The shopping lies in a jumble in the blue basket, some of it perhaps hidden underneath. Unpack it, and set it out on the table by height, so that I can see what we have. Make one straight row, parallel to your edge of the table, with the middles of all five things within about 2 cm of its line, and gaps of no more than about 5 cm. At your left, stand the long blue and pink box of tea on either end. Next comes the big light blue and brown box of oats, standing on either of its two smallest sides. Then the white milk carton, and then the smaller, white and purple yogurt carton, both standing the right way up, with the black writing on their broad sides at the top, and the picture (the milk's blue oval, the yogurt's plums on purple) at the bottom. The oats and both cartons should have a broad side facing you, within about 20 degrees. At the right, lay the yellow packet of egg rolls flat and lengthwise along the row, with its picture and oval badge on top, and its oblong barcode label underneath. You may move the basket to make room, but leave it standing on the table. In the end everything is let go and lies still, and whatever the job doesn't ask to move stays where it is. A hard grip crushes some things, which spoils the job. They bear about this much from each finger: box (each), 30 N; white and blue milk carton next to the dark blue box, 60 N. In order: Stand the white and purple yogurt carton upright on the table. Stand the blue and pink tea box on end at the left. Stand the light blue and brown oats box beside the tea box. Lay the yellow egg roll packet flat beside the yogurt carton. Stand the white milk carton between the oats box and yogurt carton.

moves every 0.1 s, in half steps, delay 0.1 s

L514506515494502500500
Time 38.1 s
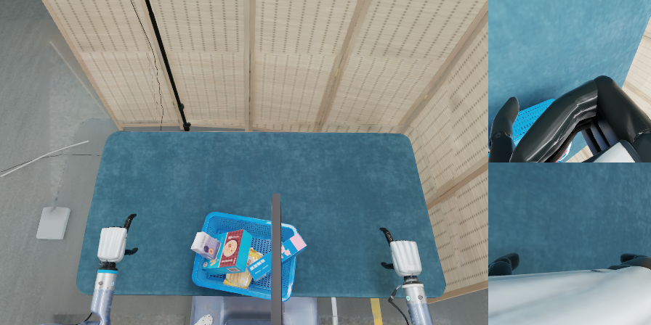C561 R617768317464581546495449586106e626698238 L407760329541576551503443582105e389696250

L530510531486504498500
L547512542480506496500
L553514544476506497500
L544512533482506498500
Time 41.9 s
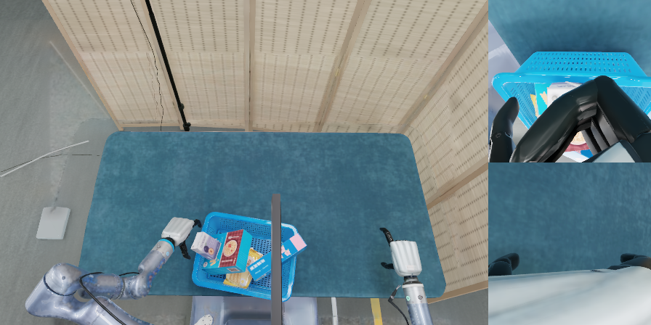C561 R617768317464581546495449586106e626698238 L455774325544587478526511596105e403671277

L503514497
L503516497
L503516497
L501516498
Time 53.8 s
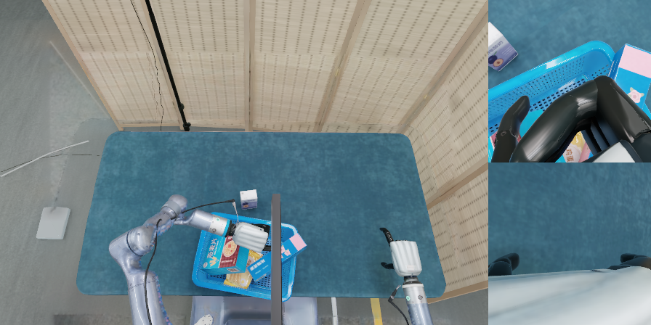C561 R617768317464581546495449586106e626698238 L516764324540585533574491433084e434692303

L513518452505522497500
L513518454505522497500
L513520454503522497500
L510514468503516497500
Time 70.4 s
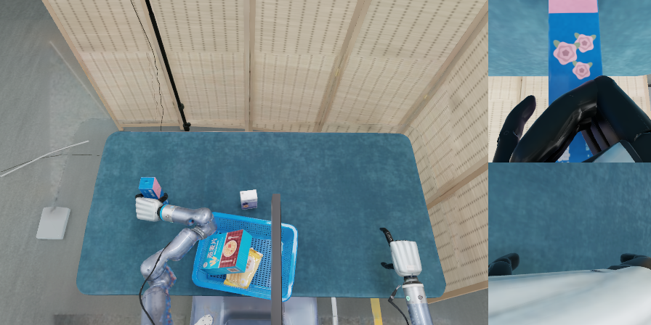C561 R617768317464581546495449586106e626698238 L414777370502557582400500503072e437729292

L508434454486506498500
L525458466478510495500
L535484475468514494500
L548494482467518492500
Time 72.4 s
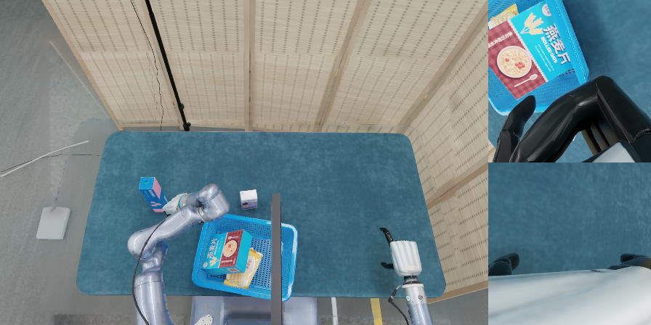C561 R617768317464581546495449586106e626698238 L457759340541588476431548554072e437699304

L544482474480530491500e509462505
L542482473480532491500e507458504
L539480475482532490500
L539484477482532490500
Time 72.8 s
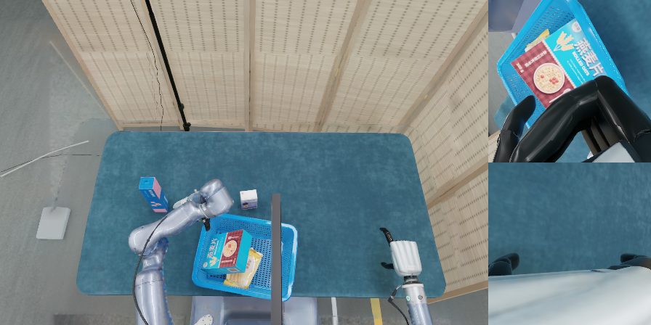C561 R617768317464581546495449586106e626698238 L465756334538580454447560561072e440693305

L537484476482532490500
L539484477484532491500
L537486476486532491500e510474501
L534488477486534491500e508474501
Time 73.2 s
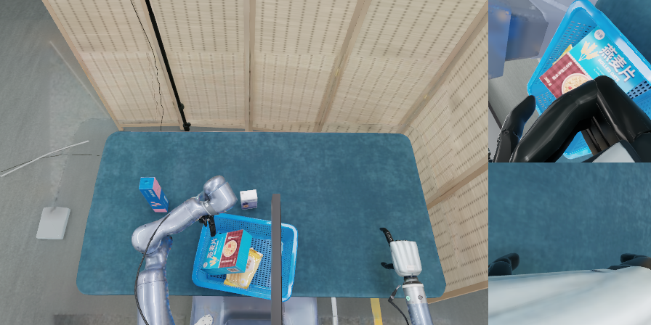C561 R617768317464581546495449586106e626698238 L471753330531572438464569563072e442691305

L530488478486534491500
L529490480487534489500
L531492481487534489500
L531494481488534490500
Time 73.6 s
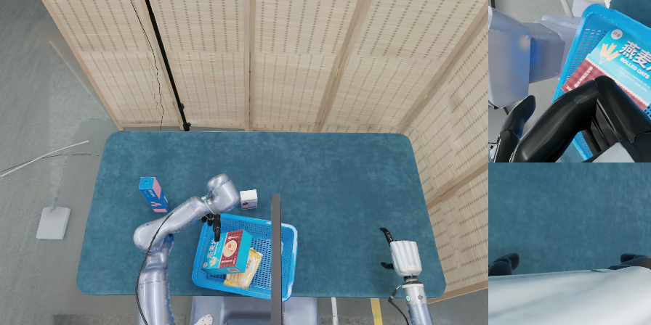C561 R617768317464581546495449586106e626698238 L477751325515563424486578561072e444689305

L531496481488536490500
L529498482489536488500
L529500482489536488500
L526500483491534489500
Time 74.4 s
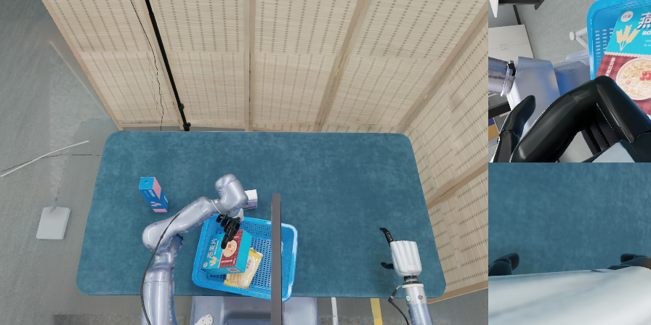C561 R617768317464581546495449586106e626698238 L487752318480552417527584547072e449691306

L526508489493536487500
L524510489495536488500
L524510491495536488500
L526512491495536488500
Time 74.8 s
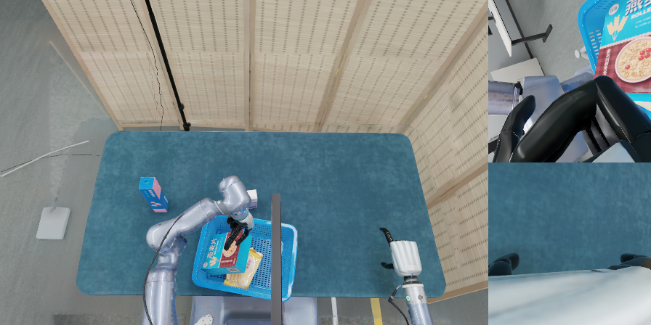C561 R617768317464581546495449586106e626698238 L491754316462551423544583534072e451693306

L528514492496536486500
L525514493498536487500
L525514493498536487500
L527516494498536487500
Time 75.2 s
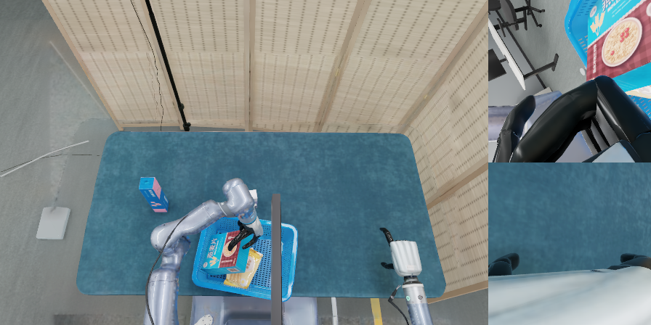C561 R617768317464581546495449586106e626698238 L495756315449554433557580520072e452696306

L529518494498536485500
L528518496498534485500
L526518496500534485500
L529518494500534485500
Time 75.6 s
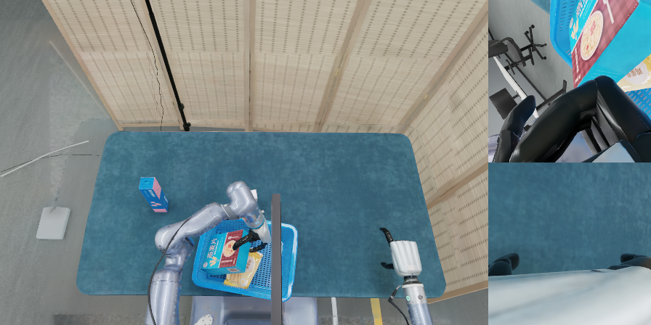C561 R617768317464581546495449586106e626698238 L500760314438559448567574503072e454699306

L529520494500536485500
L529522494500534485500
L526524496501532484500
L518514497501518490500
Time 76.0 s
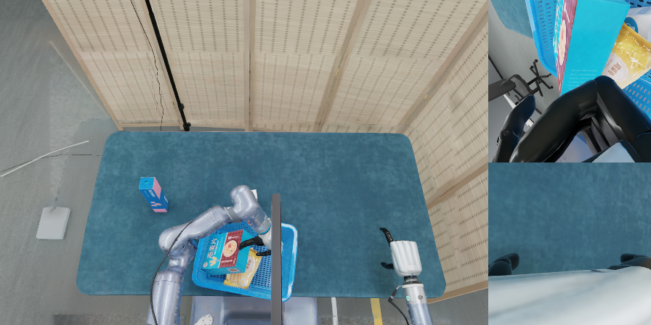C561 R617768317464581546495449586106e626698238 L505765314433567468573566484072e455703305

L503514497499508496500
L494516498501506498500
L490518497501504498500
L492516498501504498500
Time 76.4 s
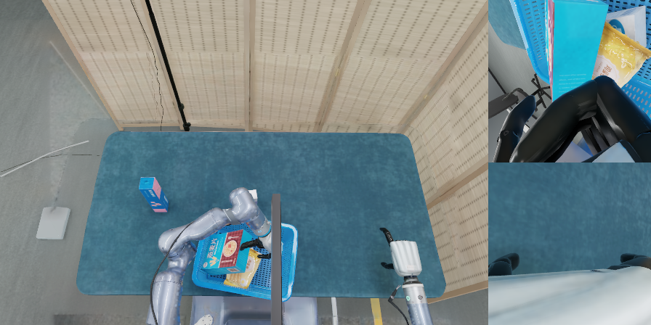C561 R617768317464581546495449586106e626698238 L505767313433568470574564480072e454705305

L494514500501504498500
L496514499501504498500
L496514499501504498500
L494512498
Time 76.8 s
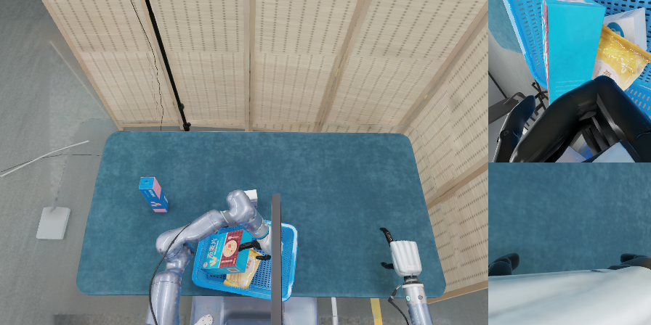C561 R617768317464581546495449586106e626698238 L504770313433569473574563478072e452707304

L497506501
L499502502
hold
hold
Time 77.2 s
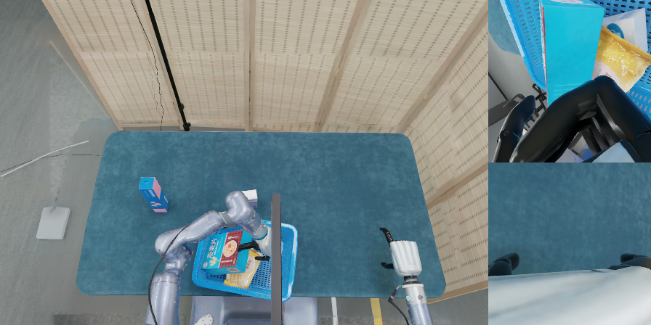C561 R617768317464581546495449586106e626698238 L503771313433569473574563478072e451708304

L498506499
L494510500
L490512499501502498500
L491512501
L492512499
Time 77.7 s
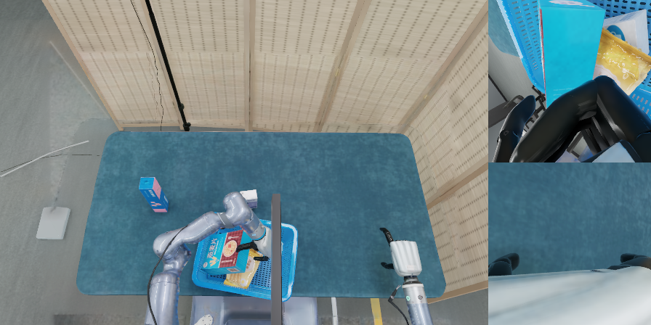C561 R617768317464581546495449586106e626698238 L501773313433570473575563478072e450710304

L494510500
L492510499
L492512499
L490512499
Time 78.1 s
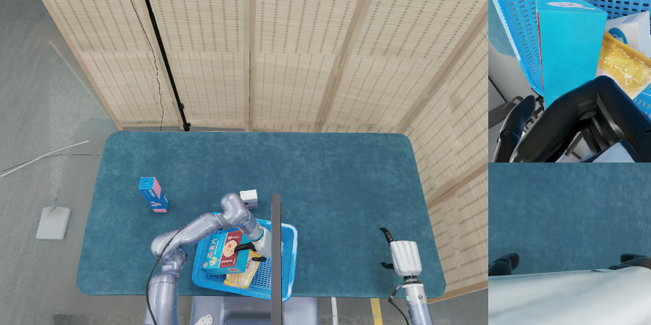C561 R617768317464581546495449586106e626698238 L500775313433570473575563478072e448711303

L492512499
L491512501
L492510499
L496506501
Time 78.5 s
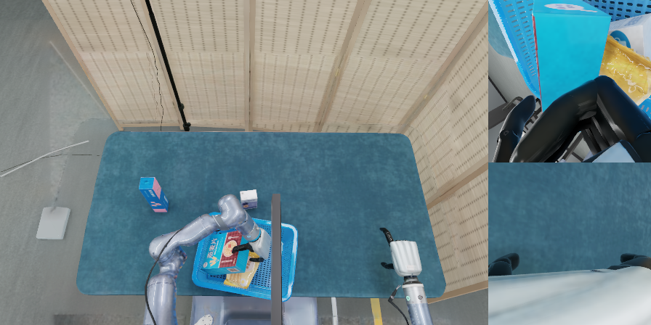C561 R617768317464581546495449586106e626698238 L498777313433570473575563478072e447712303

hold
hold
hold
hold
L500500500501500498460
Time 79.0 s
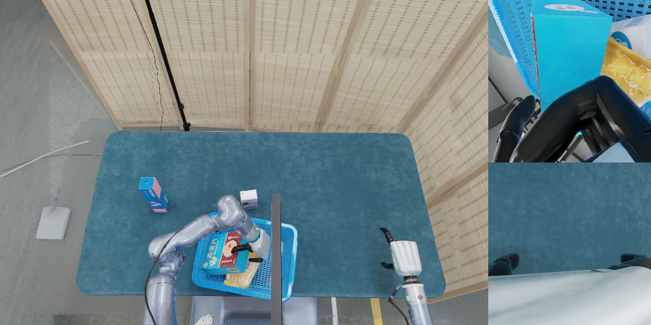C561 R617768317464581546495449586106e626698238 L498777313433570474575563478072e446713303

L500500500501500498460
L500498500500500500460
L503498499500500500460
L503498499500500500460
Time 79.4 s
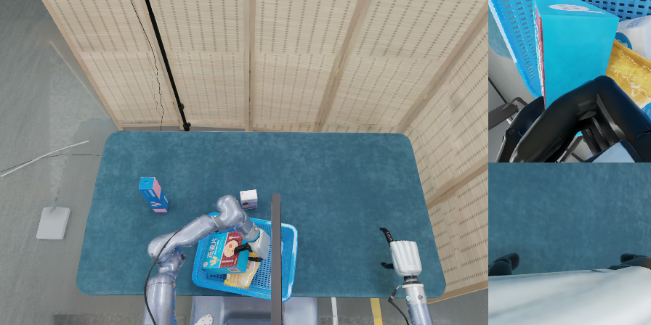C561 R617768317464581546495449586106e626698238 L498778313434570474575563478049e446713302

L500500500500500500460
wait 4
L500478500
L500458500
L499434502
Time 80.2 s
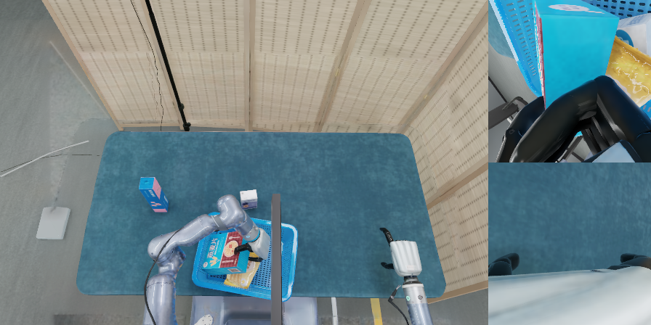C561 R617768317464581546495449586106e626698238 L498775313434570473575562478049e446711303

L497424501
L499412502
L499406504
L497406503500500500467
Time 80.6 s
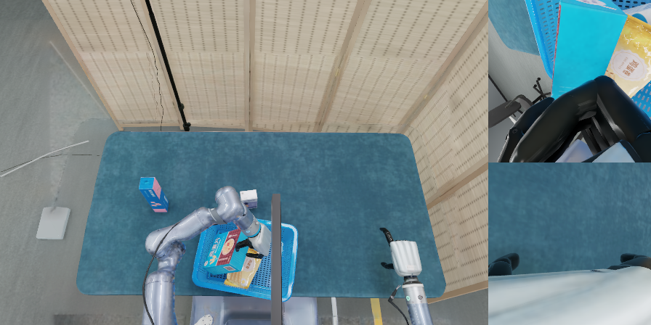C561 R617768317464581546495449586106e626698238 L498760313434570473575562478018e447703305

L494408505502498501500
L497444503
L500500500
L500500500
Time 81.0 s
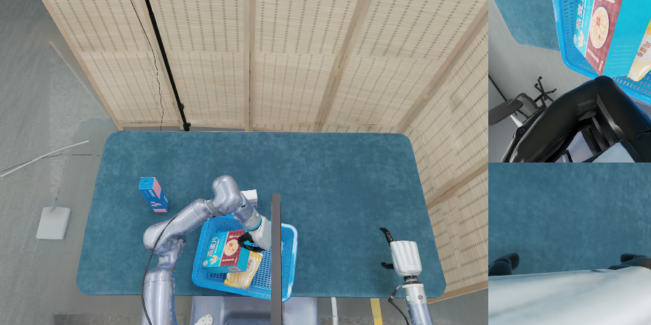C561 R617768317464581546495449586106e626698238 L498746313434571474575562479000e449694306

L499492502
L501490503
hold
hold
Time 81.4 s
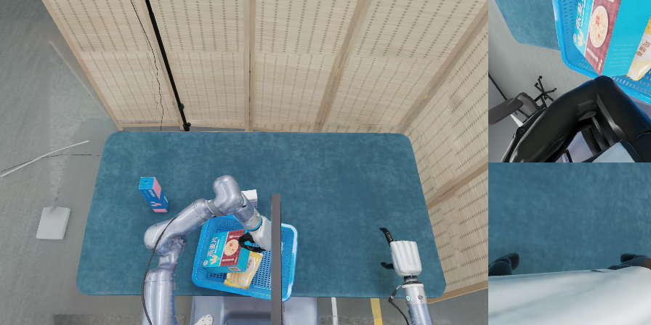C561 R617768317464581546495449586106e626698238 L498745313434570474575562478000e449694306

L498504499501504503540
L498506499503508505540
L501534498504512508540
L501562496505512510540
L501556496503508509537
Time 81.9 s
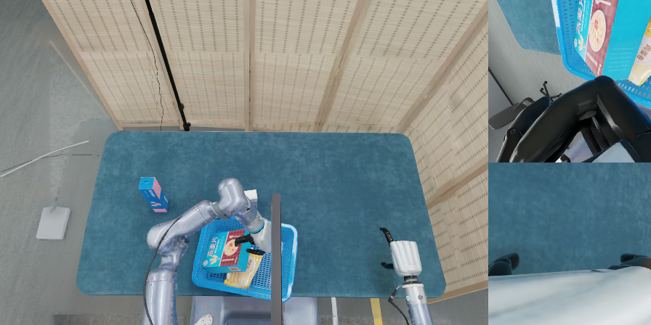C561 R617768317464581546495449586106e626698238 L499751313429568480571566475057e451696306

L501554498502508507520
L503558499504508508507
L499558496504508508500
L501542498503506505500
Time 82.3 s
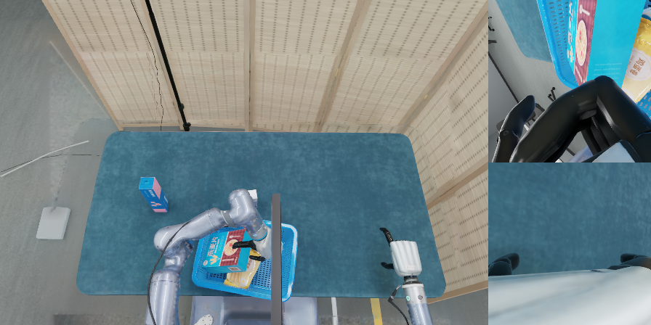C561 R617768317464581546495449586106e626698238 L499761312426565485566570473073e453701306

L500534500501504504500
L500528500501504503500
L501524498501504503500
L500520500
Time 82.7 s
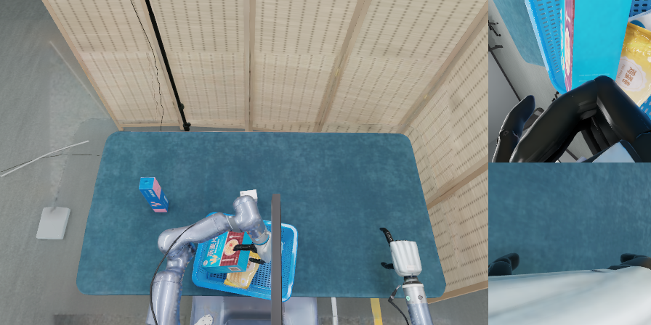C561 R617768317464581546495449586106e626698238 L499768312424563488564572471073e454704305

L500518500501502503500
L498518499501502503500
L498518499
L500518500501502503500
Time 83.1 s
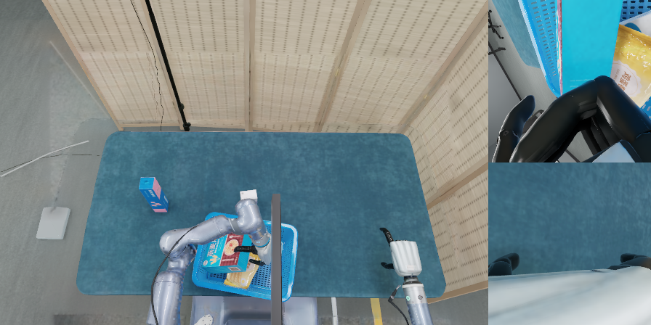C561 R617768317464581546495449586106e626698238 L499771311423563490563572471073e455706305

L499512502
L499506502
hold
hold
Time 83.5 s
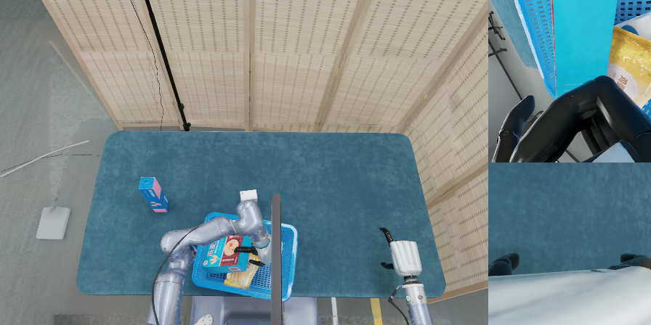C561 R617768317464581546495449586106e626698238 L499772312422562491562573471073e455707304

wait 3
L496504501
L494510500
L491514501
L491514501499502502500
L491512501
L494510500
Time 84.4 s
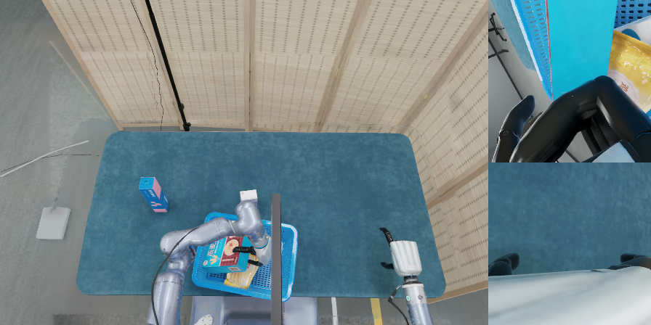C561 R617768317464581546495449586106e626698238 L498775312422561491561574470073e454708304

L491510501
L489508501
L485508500
L485508500
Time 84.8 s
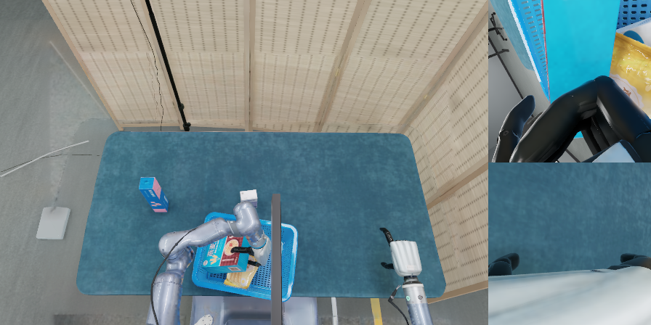C561 R617768317464581546495449586106e626698238 L496777312421561491561574470073e453709304

L491506501
L491504501
L489504503
L485506502
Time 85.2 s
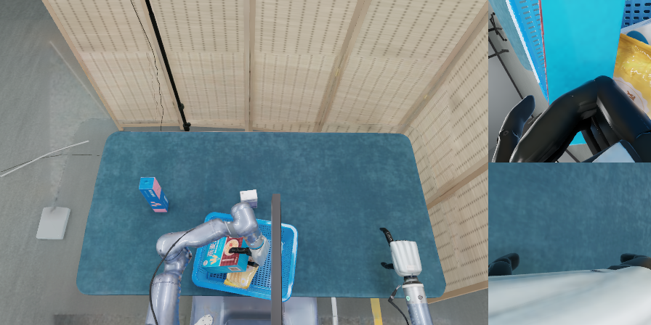C561 R617768317464581546495449586106e626698238 L494778312421561491561573470073e451710304

L491504503
L495502503
hold
hold
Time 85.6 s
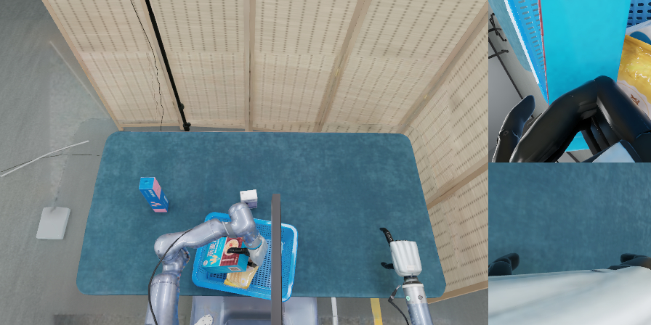C561 R617768317464581546495449586106e626698238 L493779312422561491561573470074e450711303

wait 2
L497498501500500500460
L497498501500500500460
L498498499500500500460
L498498499500500500460
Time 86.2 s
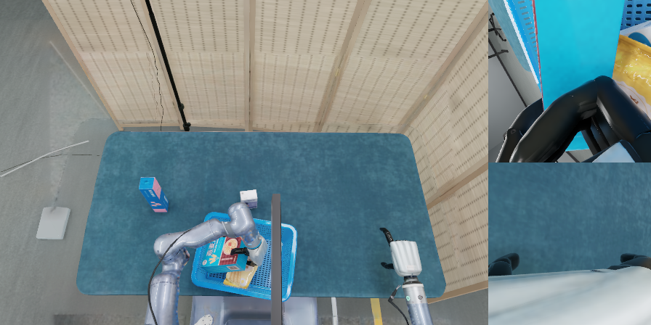C561 R617768317464581546495449586106e626698238 L493779312422562491561573470047e450711303

L500500500500500500460
L500500500500500500460
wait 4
L505480506
L510460509
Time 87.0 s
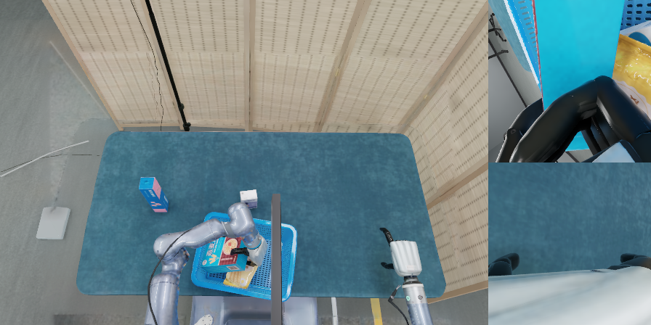C561 R617768317464581546495449586106e626698238 L493778312421561491561573470047e451709304

L516436516
L522424515
L524412522503496499490
L521408526503494497490
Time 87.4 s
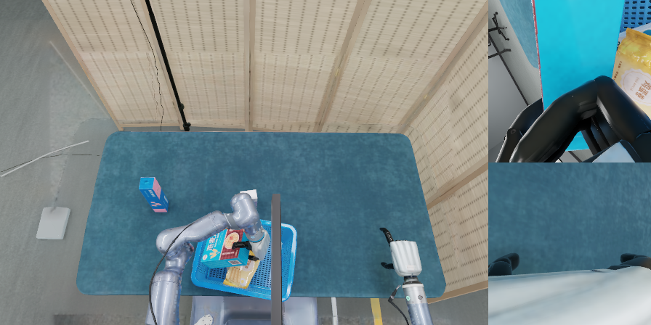C561 R617768317464581546495449586106e626698238 L495763316421561490561574471047e453701305

L505422531509486492490
L490440532512478489490
L489470522508486494490
L499490508
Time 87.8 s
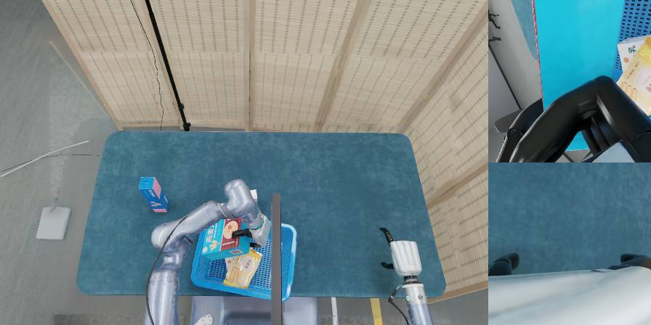C561 R617768317464581546495449586106e626698238 L494751322425565485566573483047e453694306

L505498497
L505500497
L504500499
L504500499
L504500499
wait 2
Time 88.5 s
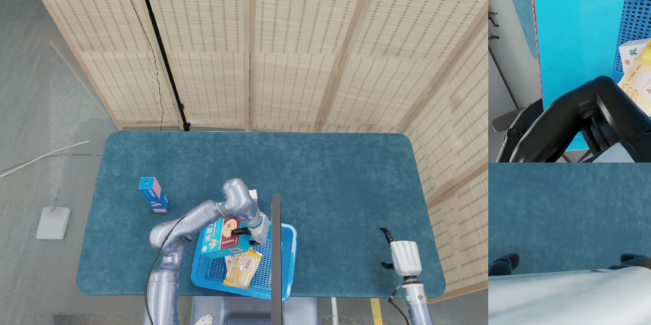C561 R617768317464581546495449586106e626698238 L495751322425565486567573482047e451693306

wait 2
L493484508503492497490
L486466517506484494490
L476446530512476489490
L471438533514472488490
L465432537516470488490
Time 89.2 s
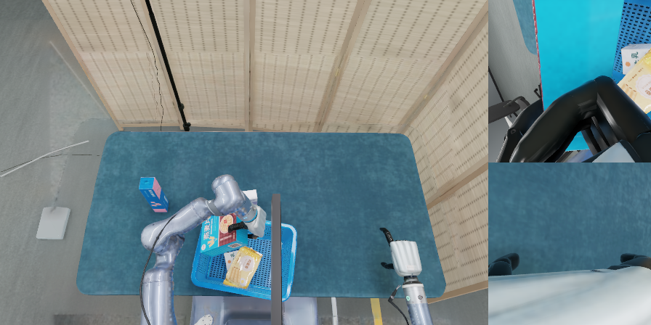C561 R617768317464581546495449586106e626698238 L491742326433571479573569497047e446689305

L465432539518468489490
L464436541519466487490
L464440541519468487490
L464446541519466487490
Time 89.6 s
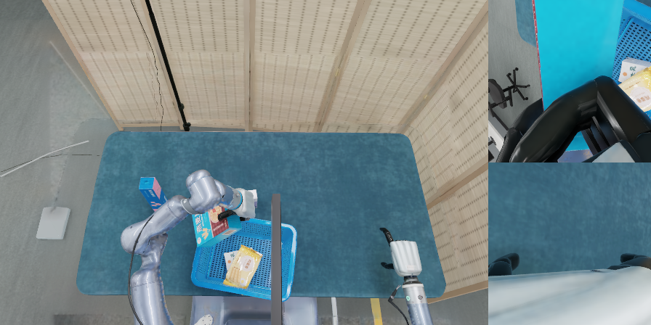C561 R617768317464581546495449586106e626698238 L486731332443578474576562519047e437684304

L466452540517466486490
L464460541516468488490
L464466541518468489490
L464474541519466487490
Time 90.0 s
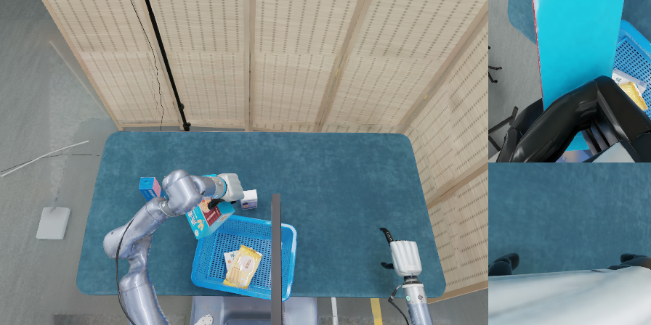C561 R617768317464581546495449586106e626698238 L479721341459586471573550546047e429681300

L466480542519466487490
L464492541518466489490
L464498541518468489490
L462508540518468489490
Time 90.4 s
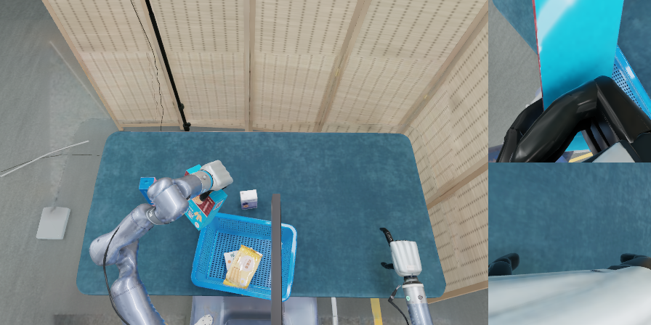C561 R617768317464581546495449586106e626698238 L473720347472592473565539565047e422682297

L464514541519466487490
L466526540519468487490
L465534539518468489490
L465544539516468490490
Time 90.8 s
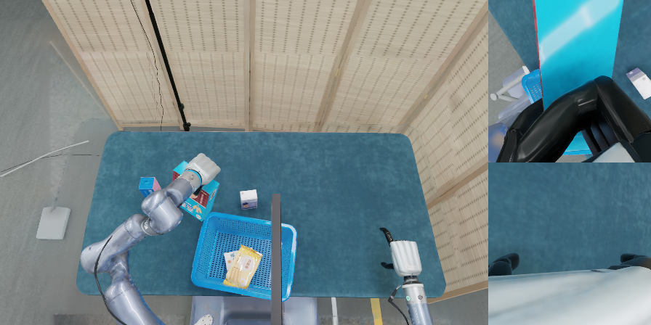C561 R617768317464581546495449586106e626698238 L466724356489597480548523585047e415689294

L465548539518468491490
L467554538518468489490
L465556537518470489490
L476536524510482495490
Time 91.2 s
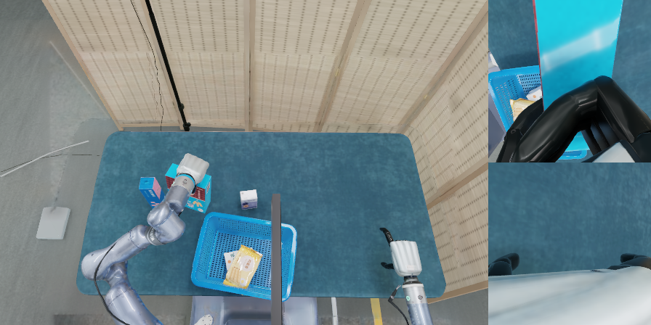C561 R617768317464581546495449586106e626698238 L460733362500599489530511595047e412698291

L478538522510482495490
L478546531514476490490
L476546522510480495490
L481546519509484497490
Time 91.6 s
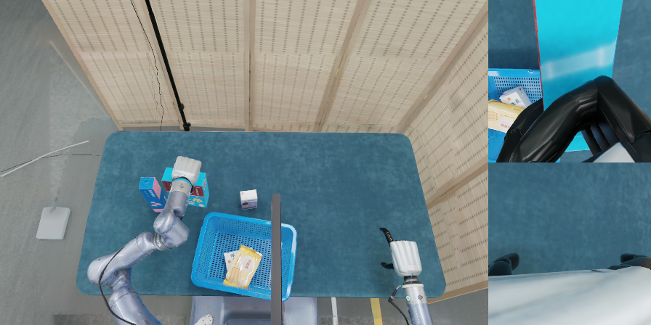C561 R617768317464581546495449586106e626698238 L455744367507600497514502599047e412710288

L484554524511482493490
L481562521508482494490
L485564514507488498490
L493564508504494499490
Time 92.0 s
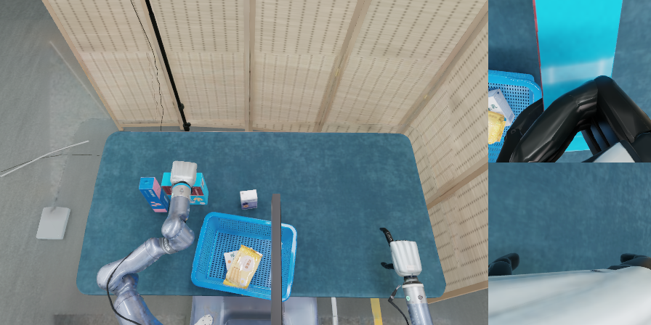C561 R617768317464581546495449586106e626698238 L453753371511599503504496600047e414719286

L497564503
L497546503
L497536503
L497530501
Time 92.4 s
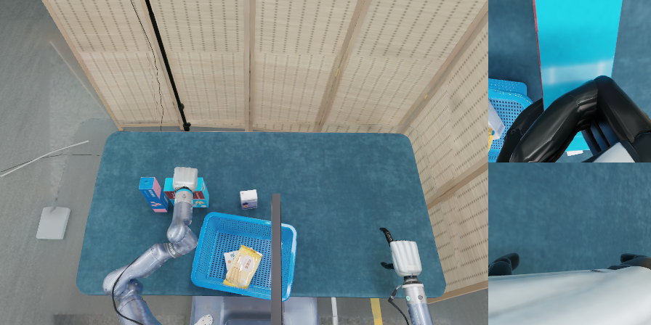C561 R617768317464581546495449586106e626698238 L452765371511599504502496600047e415726283

L497526501
L497520501
L499516502
L499514502
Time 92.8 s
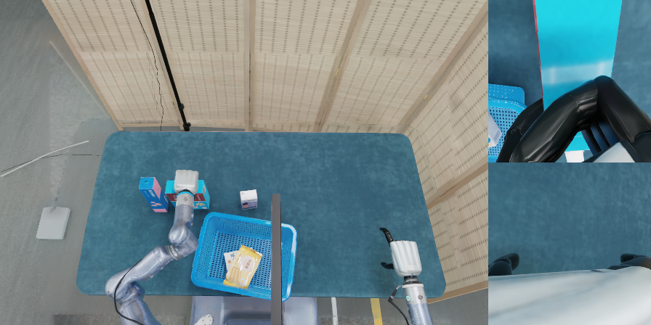C561 R617768317464581546495449586106e626698238 L452770371511599504502496600047e416728281

L499514502e496500499
L497514501e497498497
L495512503
L494504505
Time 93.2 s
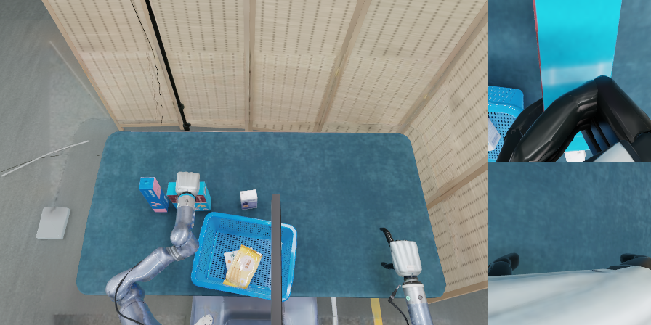C561 R617768317464581546495449586106e626698238 L452773372511599504502496600047e416729280

hold
hold
hold
hold
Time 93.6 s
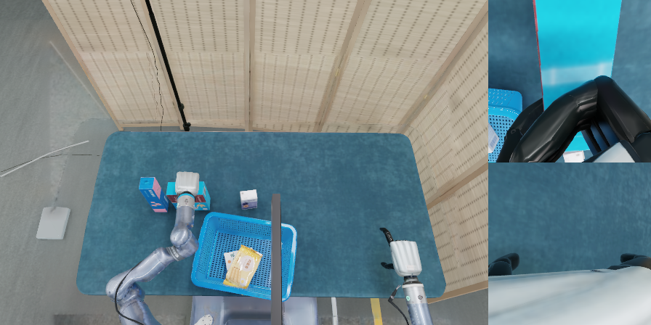C561 R617768317464581546495449586106e626698238 L452774372511599504502495600047e416729280

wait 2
L498502499503500499490
L494504498503502499490
L497508497
L500510500
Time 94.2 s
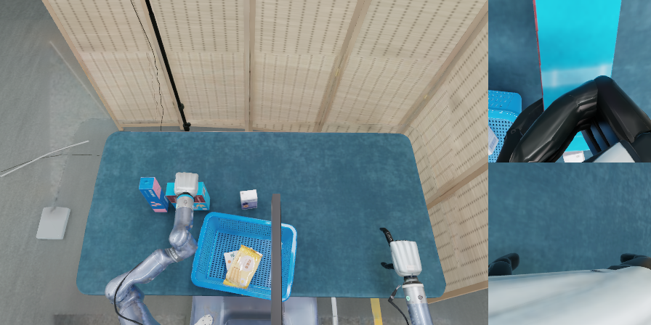C561 R617768317464581546495449586106e626698238 L451775371512599505503494600047e416730279

L500514500
L500516500
L498516499
L500500500
